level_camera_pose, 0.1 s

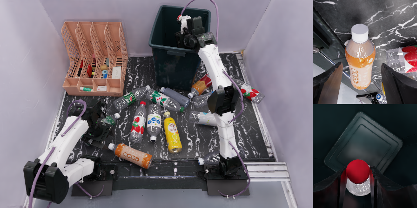R 118 707 756, -31 63 71, 91 -1 41, 30. L -239 846 301, 0 100 -1, 36 1 93, 58. Camera 954, -1 86 51, 100 2 0
R529677439469563571591499541030 L440712325500600499536501593058

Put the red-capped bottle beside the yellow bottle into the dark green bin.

R531679441468563571592501540000
